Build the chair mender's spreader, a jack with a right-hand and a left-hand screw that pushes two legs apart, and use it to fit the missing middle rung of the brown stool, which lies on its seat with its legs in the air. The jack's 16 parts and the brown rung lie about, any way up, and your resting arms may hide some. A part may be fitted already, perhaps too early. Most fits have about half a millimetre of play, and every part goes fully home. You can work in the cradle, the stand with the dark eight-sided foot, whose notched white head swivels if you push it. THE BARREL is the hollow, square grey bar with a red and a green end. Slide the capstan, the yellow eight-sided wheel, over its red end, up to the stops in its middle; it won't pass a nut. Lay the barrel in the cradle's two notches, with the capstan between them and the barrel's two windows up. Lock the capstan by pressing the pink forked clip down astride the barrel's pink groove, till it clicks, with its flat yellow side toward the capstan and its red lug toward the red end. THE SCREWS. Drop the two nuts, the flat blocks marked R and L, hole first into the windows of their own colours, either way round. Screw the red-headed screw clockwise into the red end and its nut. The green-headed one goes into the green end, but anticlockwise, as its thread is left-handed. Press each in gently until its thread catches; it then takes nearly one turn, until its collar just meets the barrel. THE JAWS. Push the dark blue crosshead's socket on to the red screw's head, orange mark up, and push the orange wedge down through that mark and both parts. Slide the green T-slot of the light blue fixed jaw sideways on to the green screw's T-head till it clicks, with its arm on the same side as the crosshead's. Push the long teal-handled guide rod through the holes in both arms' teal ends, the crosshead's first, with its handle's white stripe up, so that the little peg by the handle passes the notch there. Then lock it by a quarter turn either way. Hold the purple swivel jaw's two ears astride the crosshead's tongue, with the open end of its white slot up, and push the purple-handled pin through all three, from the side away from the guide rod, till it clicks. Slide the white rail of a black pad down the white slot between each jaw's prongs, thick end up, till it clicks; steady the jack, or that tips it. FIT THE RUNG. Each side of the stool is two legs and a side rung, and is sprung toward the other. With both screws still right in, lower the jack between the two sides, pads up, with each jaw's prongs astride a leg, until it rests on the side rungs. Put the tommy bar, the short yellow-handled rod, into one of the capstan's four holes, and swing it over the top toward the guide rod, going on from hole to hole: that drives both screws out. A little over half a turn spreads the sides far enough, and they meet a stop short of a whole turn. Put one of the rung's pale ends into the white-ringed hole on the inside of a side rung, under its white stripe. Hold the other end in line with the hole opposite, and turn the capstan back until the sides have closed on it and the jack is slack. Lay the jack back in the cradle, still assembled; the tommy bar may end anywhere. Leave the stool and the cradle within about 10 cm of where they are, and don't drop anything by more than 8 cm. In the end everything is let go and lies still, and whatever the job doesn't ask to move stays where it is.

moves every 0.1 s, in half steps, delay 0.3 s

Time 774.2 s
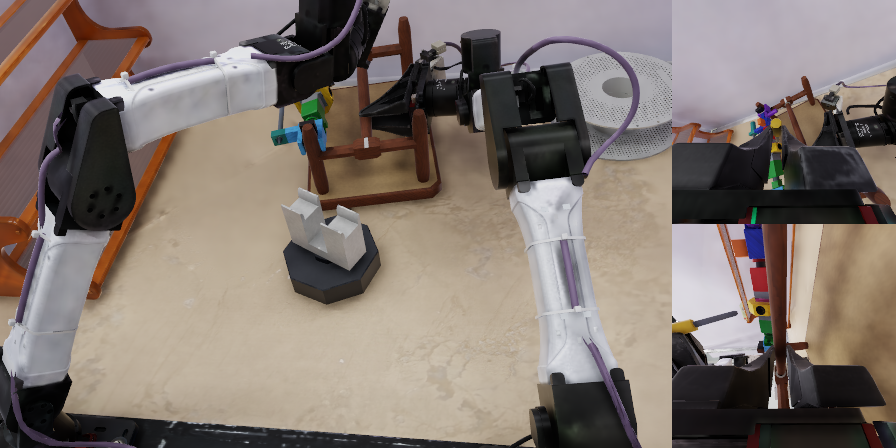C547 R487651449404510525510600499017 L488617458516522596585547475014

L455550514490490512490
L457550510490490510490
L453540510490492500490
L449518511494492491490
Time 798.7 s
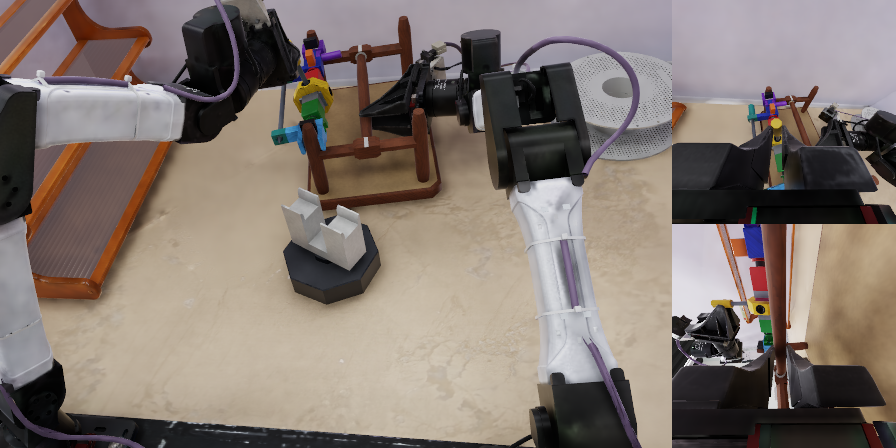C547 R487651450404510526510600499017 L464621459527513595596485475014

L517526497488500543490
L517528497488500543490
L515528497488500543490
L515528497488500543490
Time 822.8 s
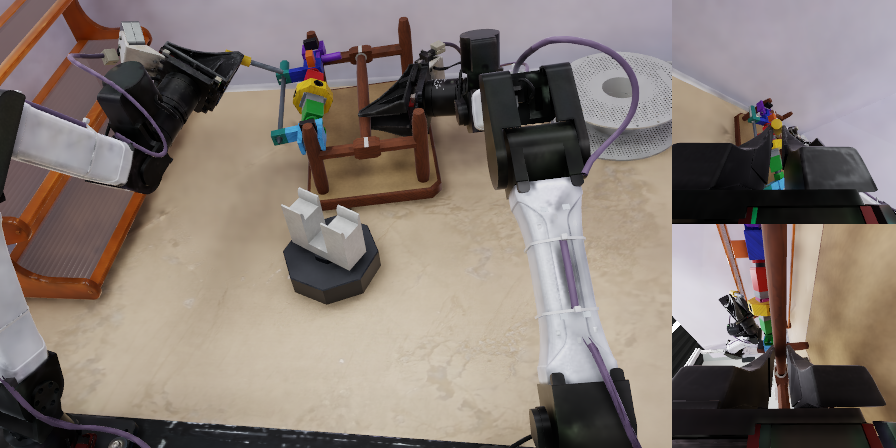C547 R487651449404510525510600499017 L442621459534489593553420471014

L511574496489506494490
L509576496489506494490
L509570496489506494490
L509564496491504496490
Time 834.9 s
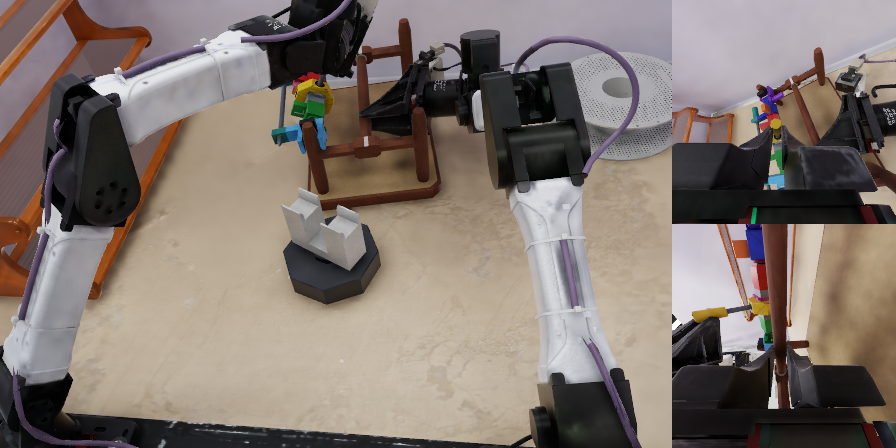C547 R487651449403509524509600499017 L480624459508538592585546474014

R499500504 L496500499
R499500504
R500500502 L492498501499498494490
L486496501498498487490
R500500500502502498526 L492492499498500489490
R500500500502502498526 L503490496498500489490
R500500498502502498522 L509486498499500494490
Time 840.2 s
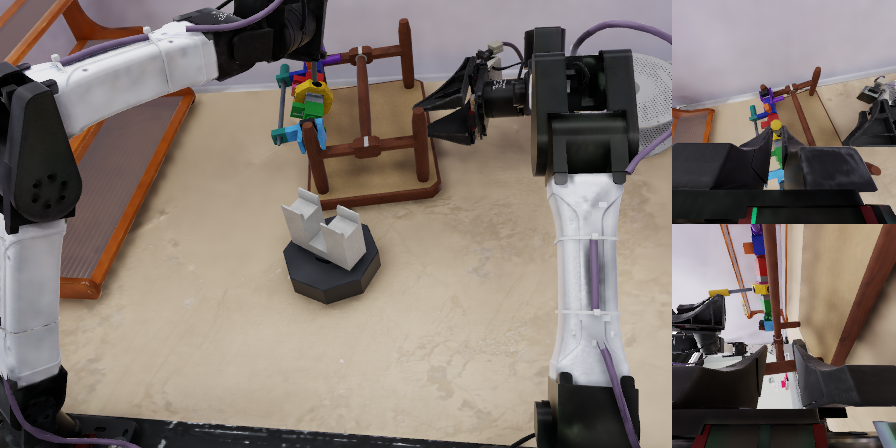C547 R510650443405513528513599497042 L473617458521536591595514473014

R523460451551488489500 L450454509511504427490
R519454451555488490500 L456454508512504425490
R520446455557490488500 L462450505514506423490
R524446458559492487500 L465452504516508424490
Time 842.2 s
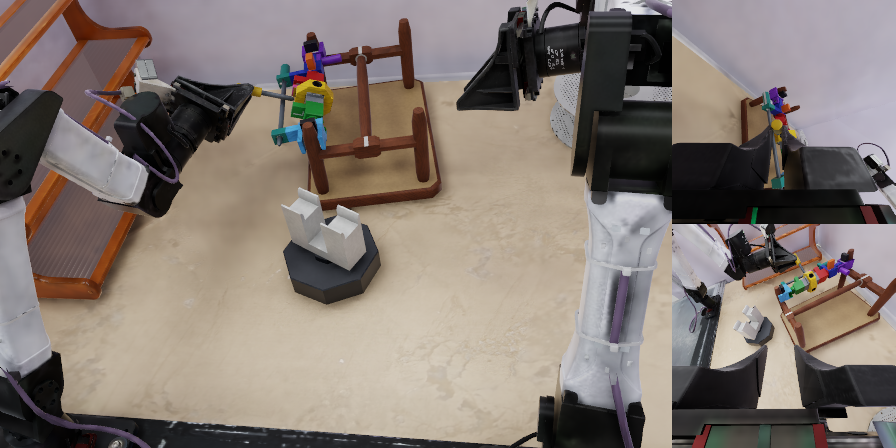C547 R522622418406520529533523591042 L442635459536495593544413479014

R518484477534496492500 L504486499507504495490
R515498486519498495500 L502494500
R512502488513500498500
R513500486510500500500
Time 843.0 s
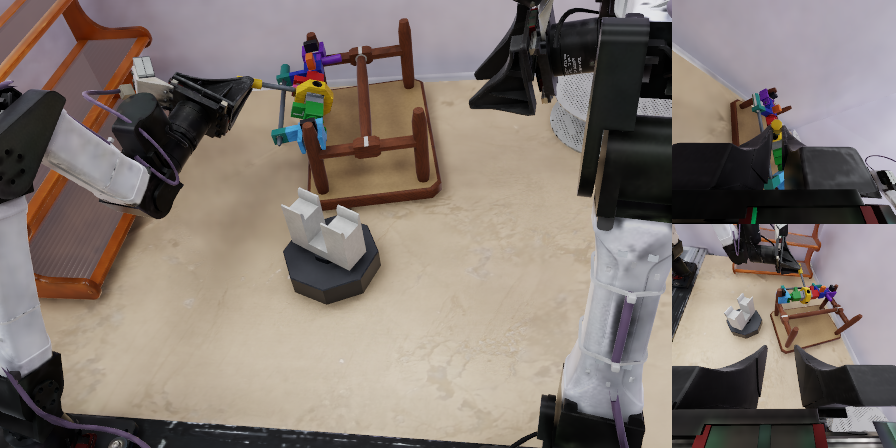C547 R524614411408521532529484594042 L443632458538489592539412473014

R512502492
R511506496497502506500
R510508500493502507500
R510510500491504506500
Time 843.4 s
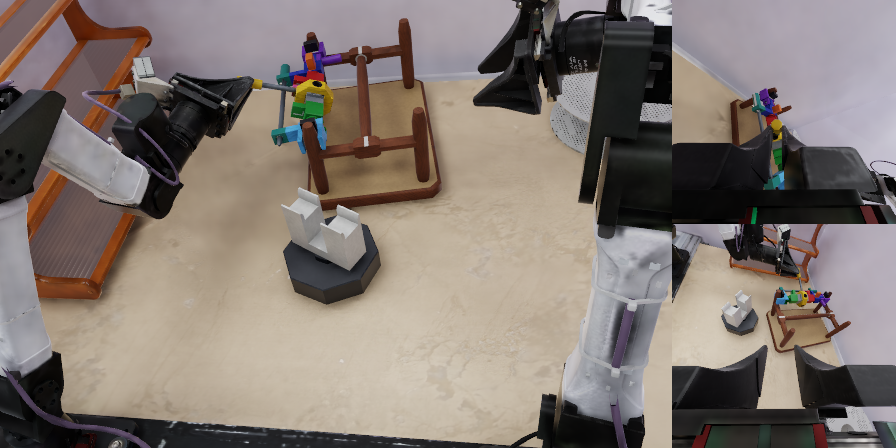C547 R525612409408521533527473592042 L443632458538489592539412473014

R510510502491504506500
R509508504491504506500
R506508503493502507500
R502508502493502507500
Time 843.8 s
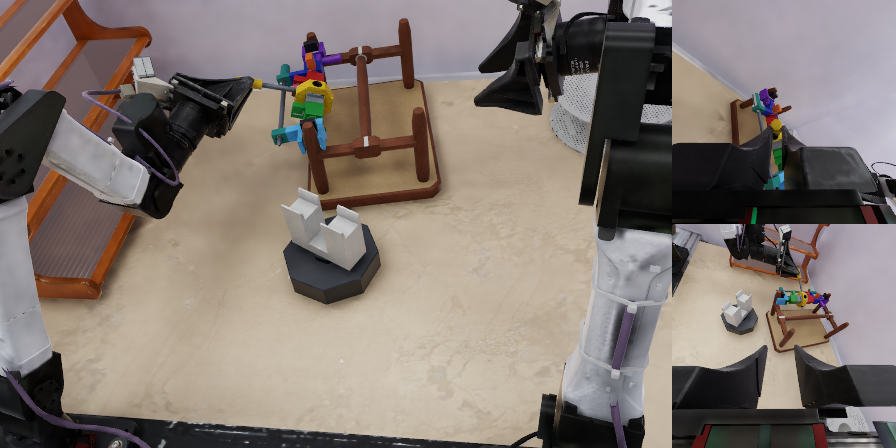C547 R525611408408521533527471592042 L443632458538489592539412473014

R499508504493500507500
R499504504495500505500
hold
R498494502
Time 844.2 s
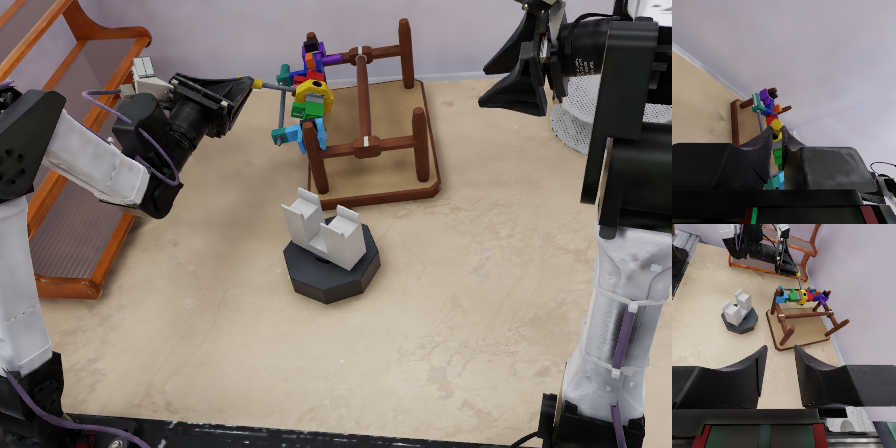C547 R526612408408521534528473592042 L443632458538489592539412473014

R498488502
R498488502
R500490502
R500492500
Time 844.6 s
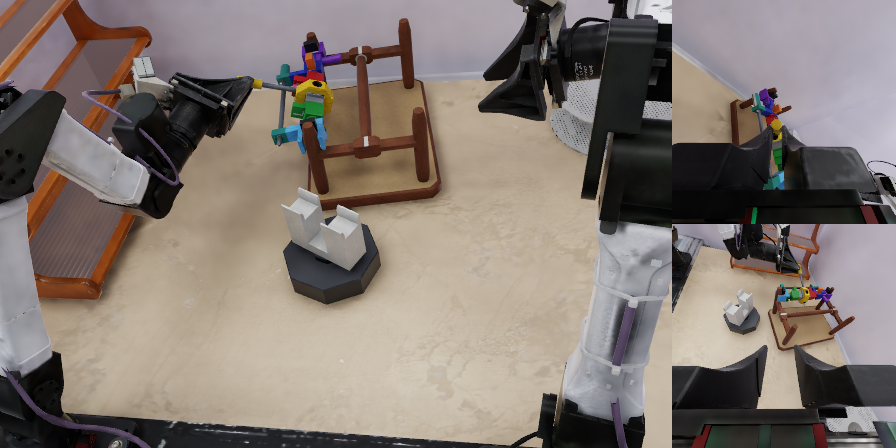C547 R526614409408521533528477593042 L443632458538489592539412473014

R500494500
hold
hold
hold
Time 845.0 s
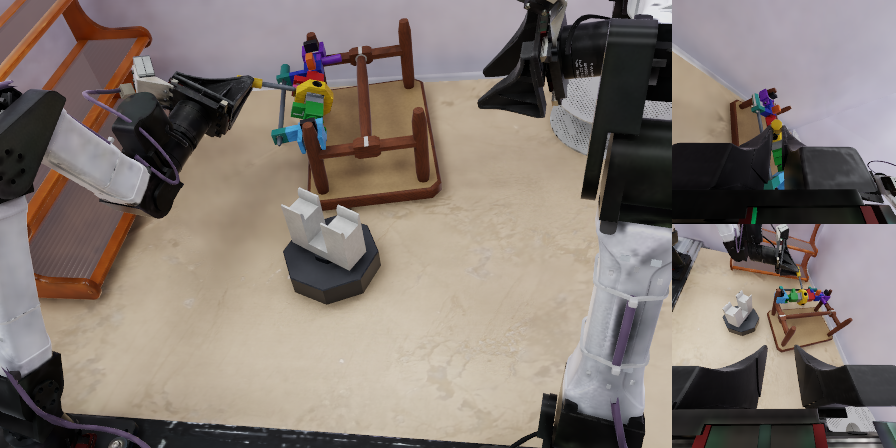C547 R526613409408520533529476593042 L443632458538489592539412473014

hold
L496504501498502500490
L492508501496504497490
L489510502496504497490
L494514499494508497490
L501516494494510497490
L507514493496510497490
L510510492496510497490
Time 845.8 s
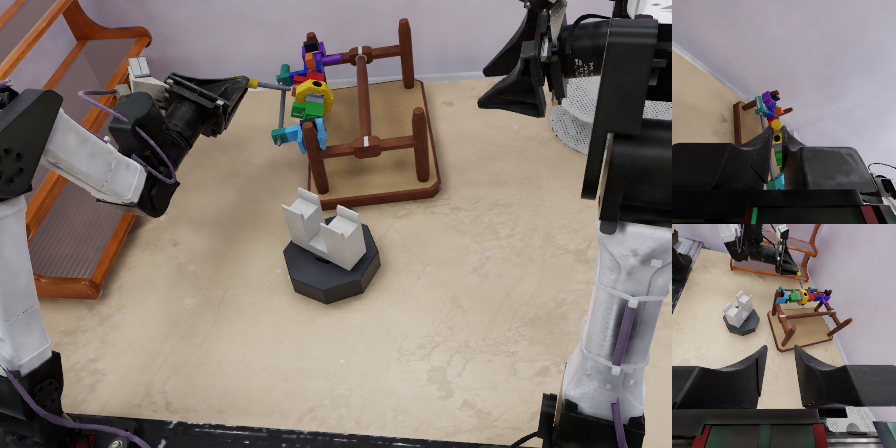C547 R526613409408520533529476593042 L441633459537490592539412475014

L510508492498508498490
L507504493498506498490
L507504493
L505502495
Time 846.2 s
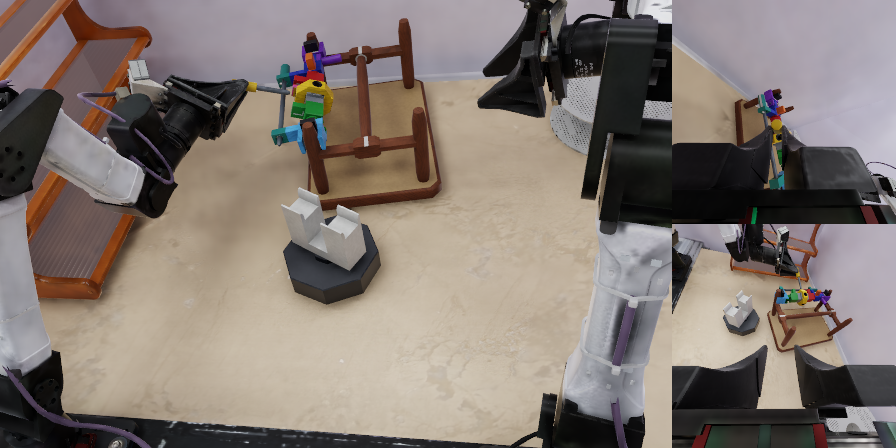C547 R526613409408520533529476593042 L441634459539491592538411475014

L503502496
L503502496
hold
hold
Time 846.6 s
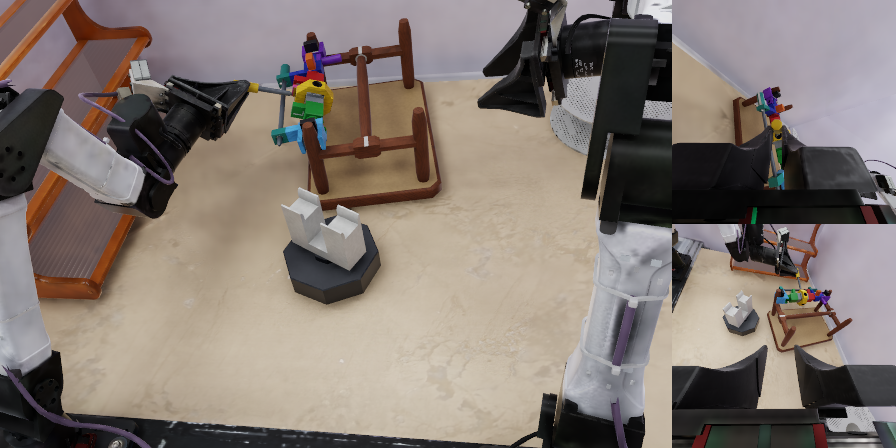C547 R526613409408520533529476593042 L441634459541491591536410475014

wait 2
L501500496500502502490
L503502494
L507502493
L509502494
L511504494
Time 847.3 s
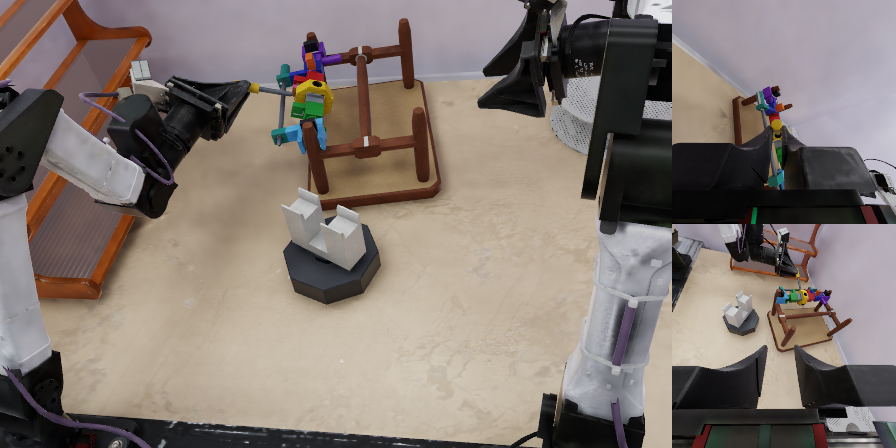C547 R526613409408520533529476593042 L442634459542492591536410475014

L509504496
L509506498
L511506498
L513508496
L514506499
L514504499
L514502501
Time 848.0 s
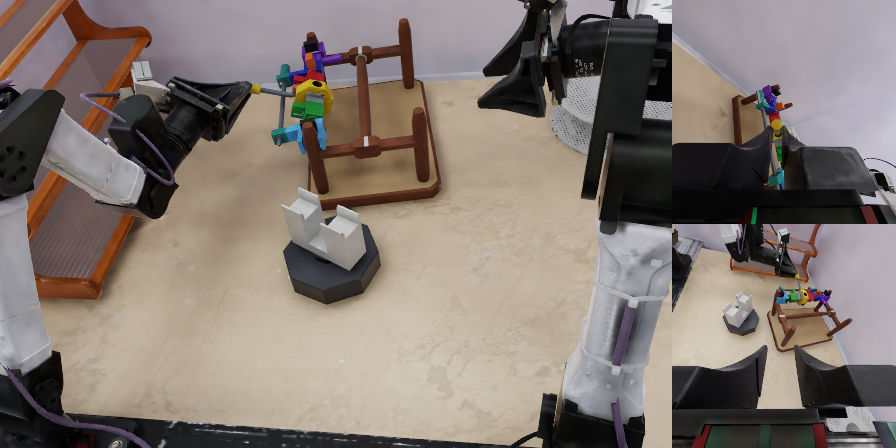C547 R526613409408520533529476593042 L442635458542492590536410475014

L514502501
L516504501
L518504501
L520504502
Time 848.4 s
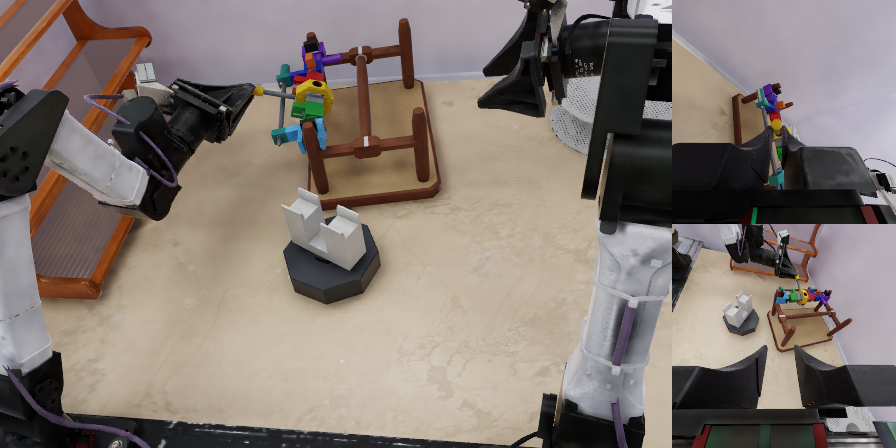C547 R526613409408520533529476593042 L443635458542492591536410476014

L520504502
L518504501
L514502503
L511502504
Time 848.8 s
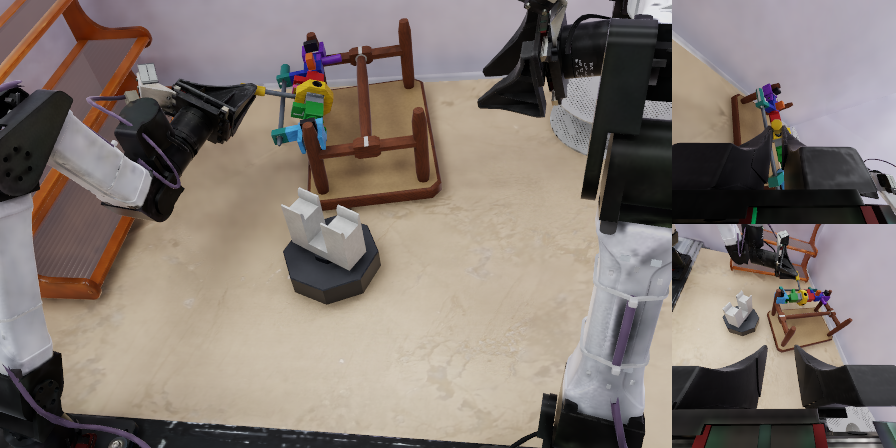C547 R526613409408520533529476593042 L444636458541491591536410475014

L511502504
L509502504
L504500503
hold
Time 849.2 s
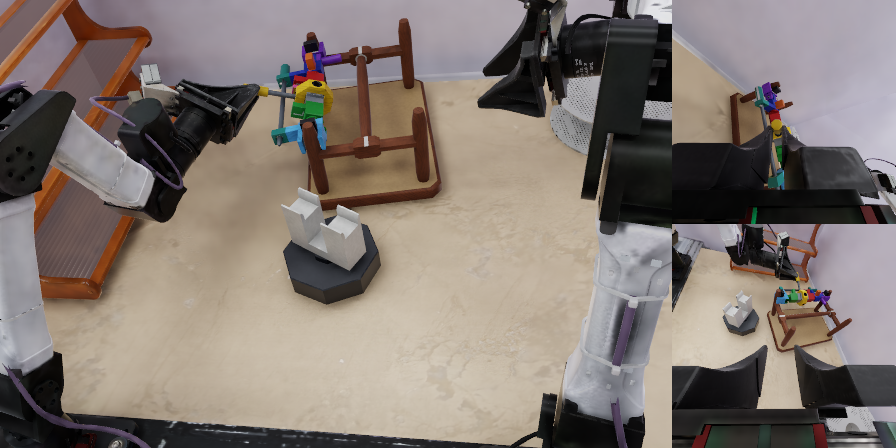C547 R526613409408520533528476593042 L445636458542492591536410475014

hold
hold
L500500500499498508490
L502502498497496514490
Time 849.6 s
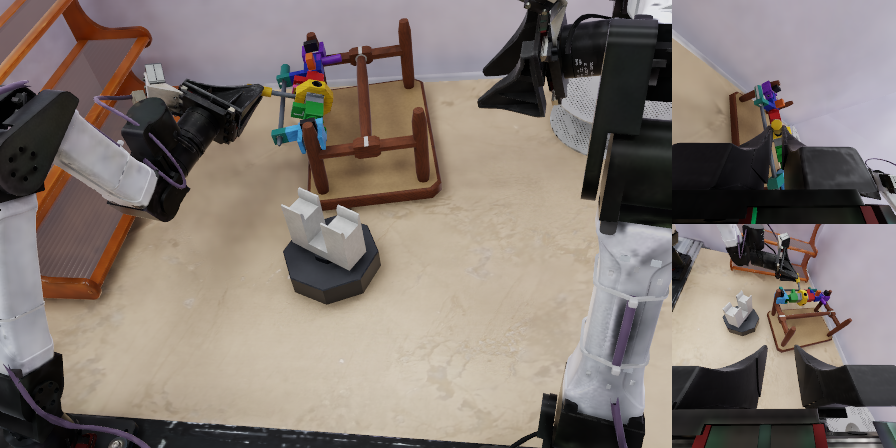C547 R526613409408520533528476593042 L446636458542492590536410475014

L505500497496496524490
L507500495494498533490
L509498498493498539490
L509496496493498539490
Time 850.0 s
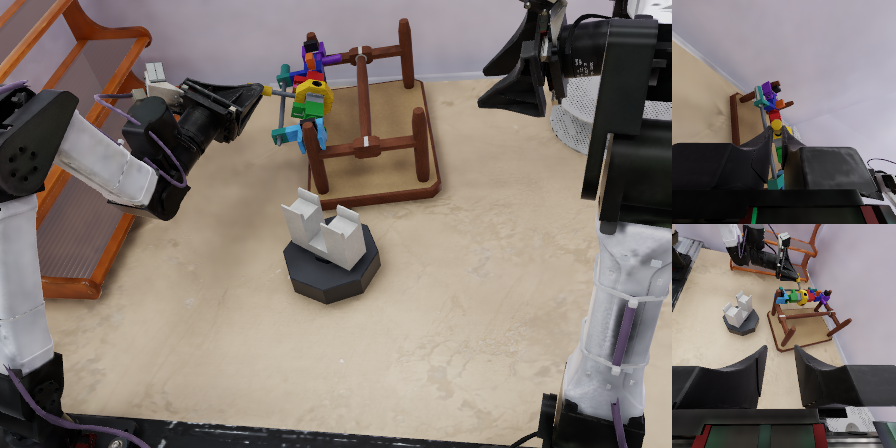C547 R526613409408520533528476593042 L446636459542492591538411475014

L509496496493498539490
L509498496493498539490
L511498496493498539490
L511498494493498539490
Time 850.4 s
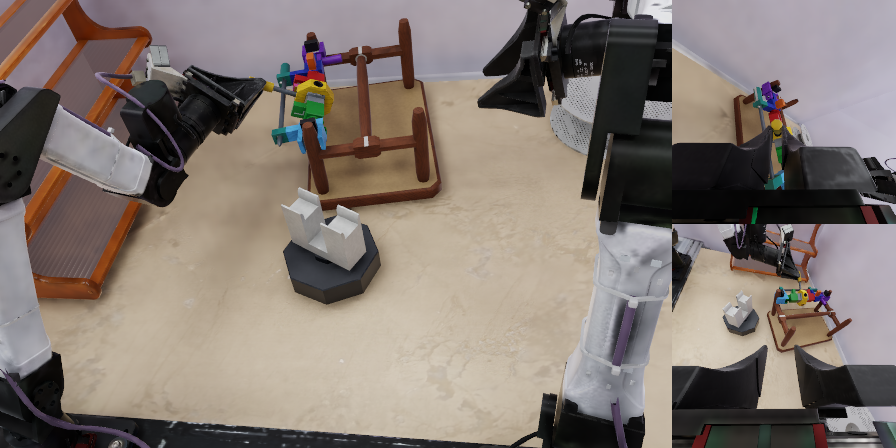C547 R526613409408520533528476593042 L448633459542498591550417475014

L509500494493498539490
L509500494493496539490
L509500494493496539490
L509502494495496538490
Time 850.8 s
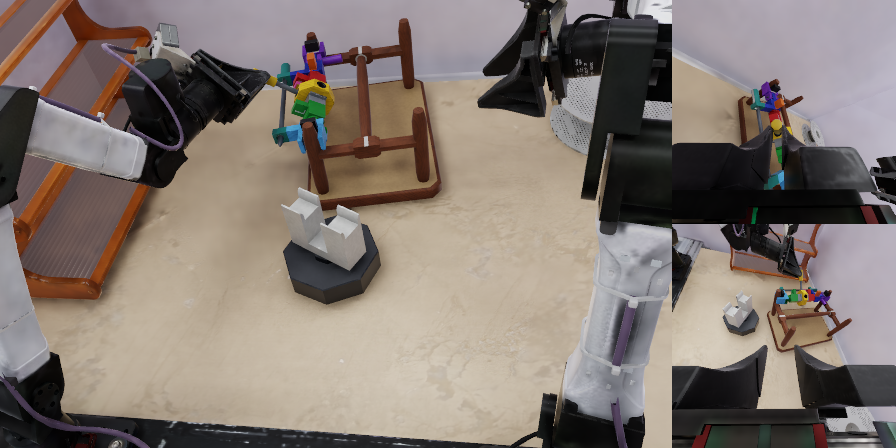C547 R526613409408520533528476593042 L450630459542505591562426475014

L509502494495498538490
L509504494493498537490
L509504494493498537490
L510504492493496537490
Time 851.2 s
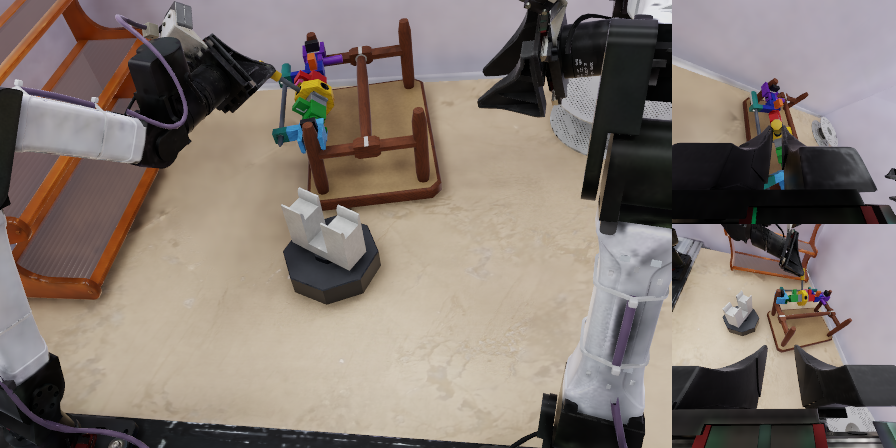C547 R526613409408520533528476593042 L453628459540511591573437475014

L508506491493496537490
L508506491493496537490
L510506492495496538490
L509508494495498538490
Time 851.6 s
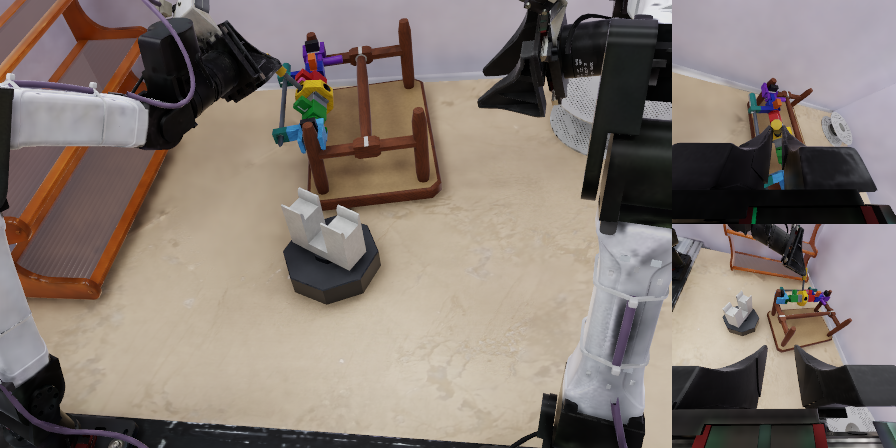C547 R526613409408520533528476593042 L456625459538517591582449475014

L509508494495498536490
L509508498493498535490
L511510498493496535490
L511510498493496535490
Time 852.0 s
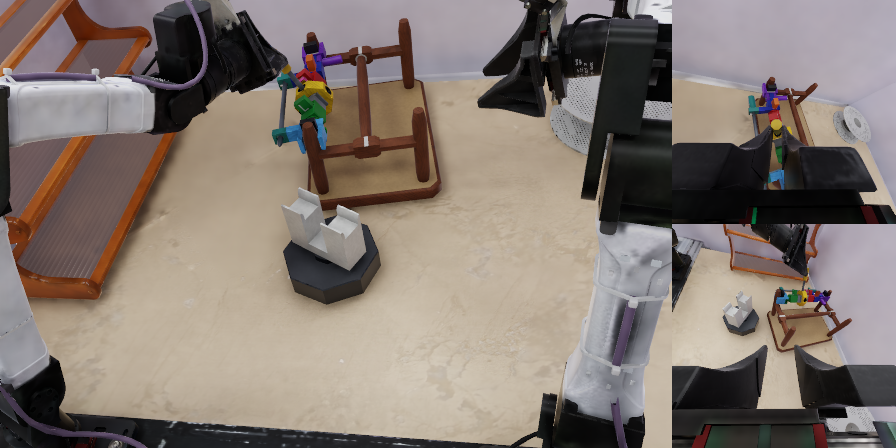C547 R526613409408520533528476593042 L459624458534524591590463476014

L511510496495496536490
L509512498496496534490
L509512498496496534490
L509512498495496536490
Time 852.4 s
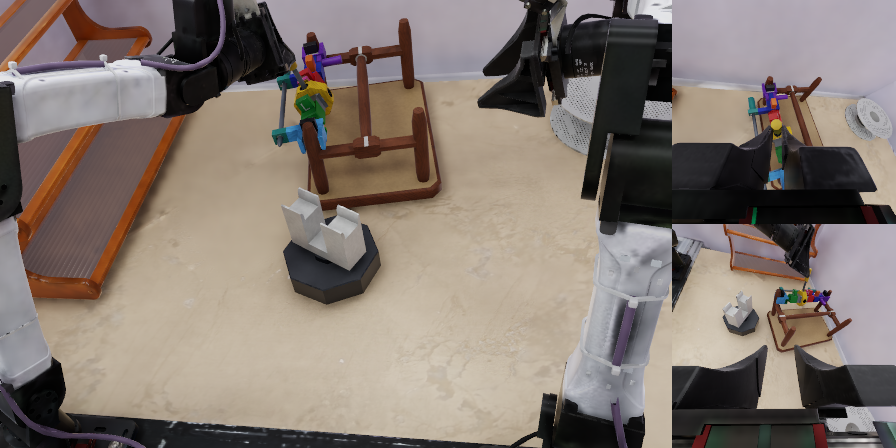C547 R526613409408520533528476593042 L462622458531529591594477476014

L513510498496498534490
L514510499496498532490
L513508498498498524490
L511506498499498518490
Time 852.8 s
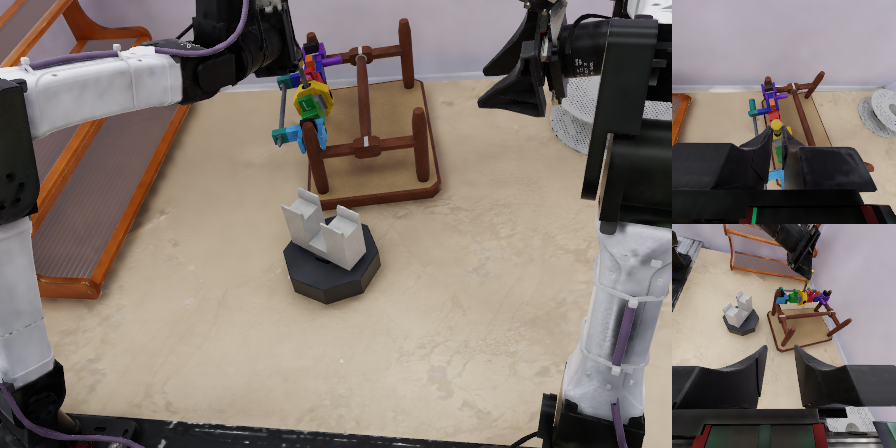C547 R526613409408520533528476593042 L465622458526534591597492475014

L504506499498498512490
L502506498499498506490
L494506501498498498490
L486506501499496492490
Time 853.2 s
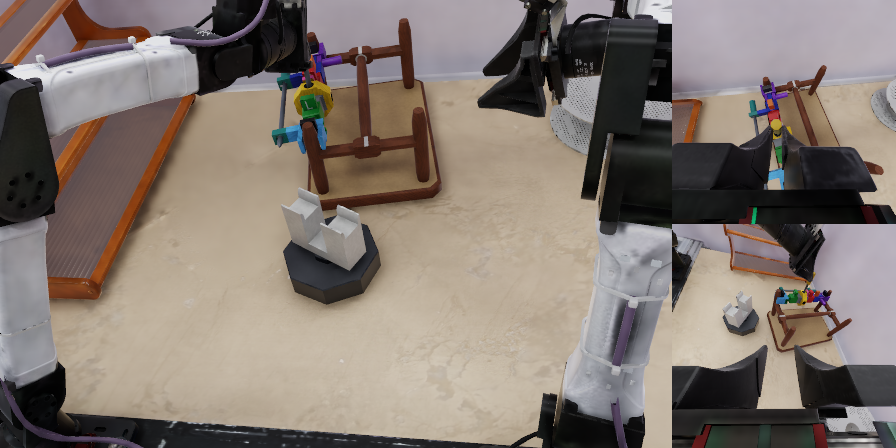C547 R526613409408520533528476593042 L468622458522536590597503475014

L481506503498496487490
L477506502499496482490
L476506498498498475490
L476506498498498475490
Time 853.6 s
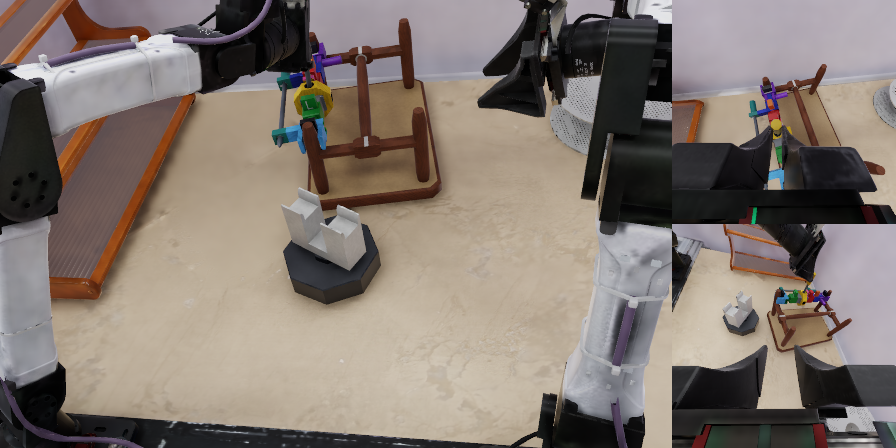C547 R526613409408520533528476593042 L469622458522537590597505475014

L480506498497498481490
L484506497496498487490
L486506497496498491490
L486506497496498491490
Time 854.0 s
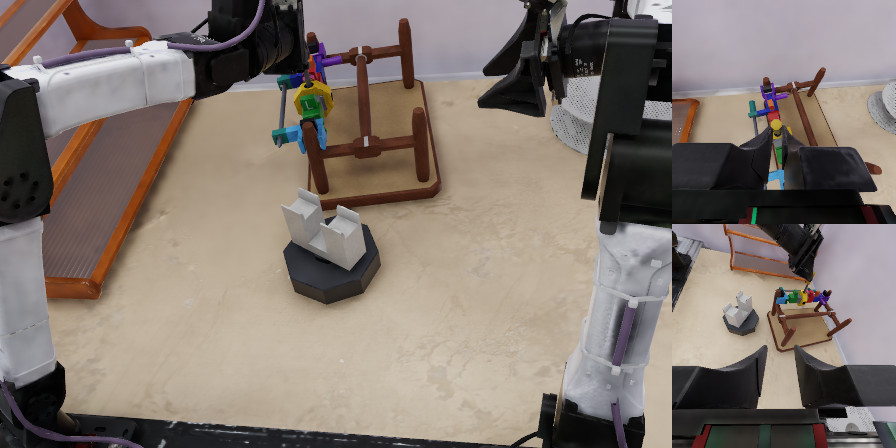C547 R526613409408520533528476593042 L467622458524534591597499475014

L486506497496498491490
L489506496497498493490
L491506496
L492506497
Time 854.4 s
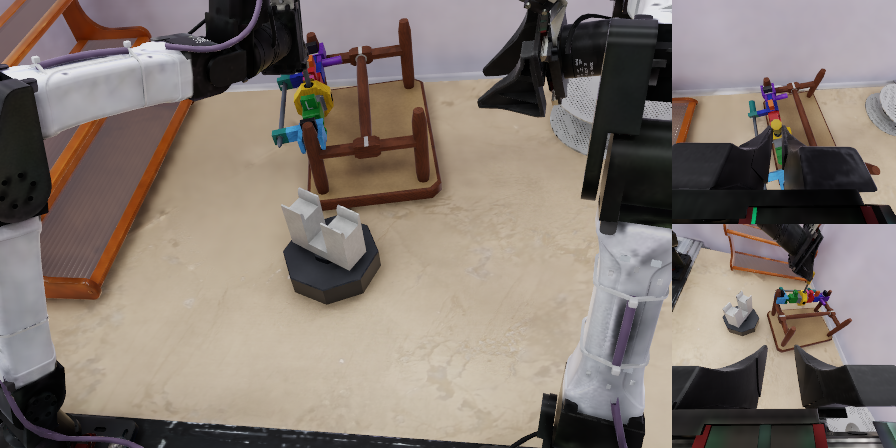C547 R526613409408520533528476593042 L467622458524534591597497475014

L494504497
L496504497
L496504497
L496504497
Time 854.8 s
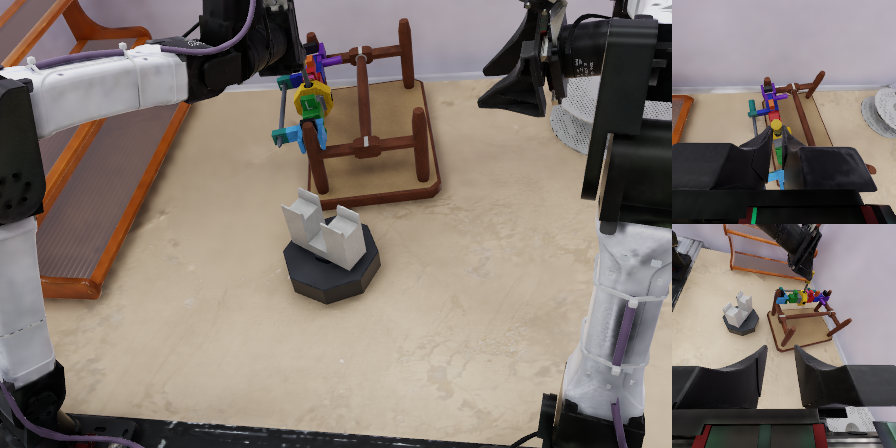C547 R526613409408520533528476593042 L466622458525533591597493476014

L496504497
L496504497
L498504498
L498504498
L498504498
L498504498
L498504498
L498504498
L498504498
L498504500
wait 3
L496504499498500498490
L490502498497500493490
L490498498497500493490
L490494498497500493490
L492488497
L492482497
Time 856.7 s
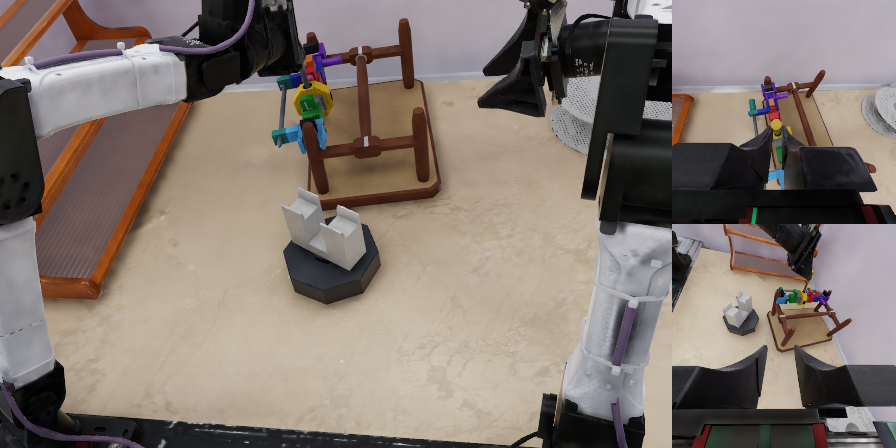C547 R526613409408520533528476593042 L466622458525534591597493476014

L492476497
L492470499
L494462501501498494490
L496454501503498492490
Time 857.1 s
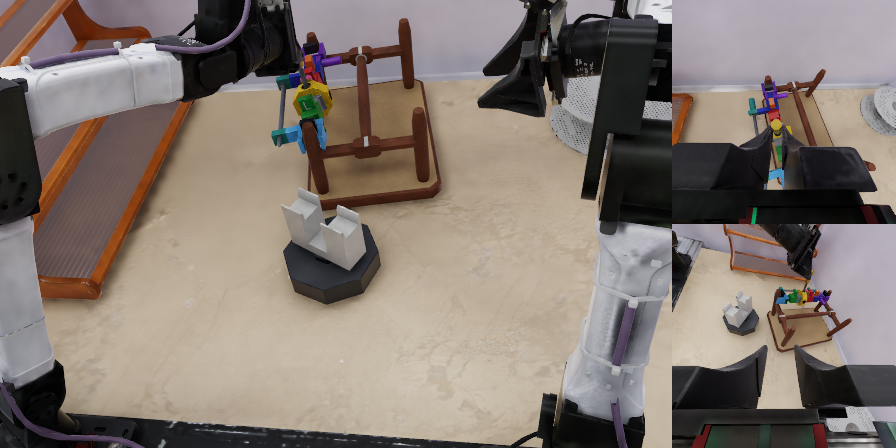C547 R526613409408520533528476593042 L465622458526535590597492475014

L495454503505498493490
L496456501505498493490
L496458501505498493490
L495458503505498493490
